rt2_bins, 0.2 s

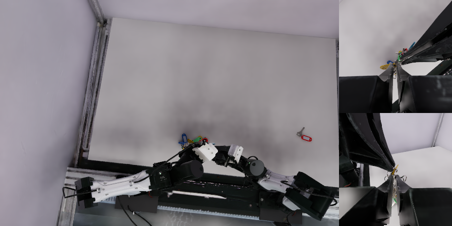R 170 58 196, 31 92 23, 95 -31 -2, 1. L 168 90 216, 73 -46 -51, -63 -74 -23, 4. Camera 11 173 1369, 23 3 -97, 11 -99 0

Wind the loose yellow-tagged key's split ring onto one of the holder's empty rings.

0 129 128 127 128 128 128 255 128 128 128 126 124 126 255
